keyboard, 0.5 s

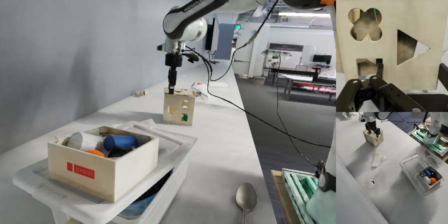R 27 189 941, -1 100 1, 3 1 -100, 79. Camera 341, 2 29 96, 100 -7 0

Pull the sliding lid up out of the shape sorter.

> x40
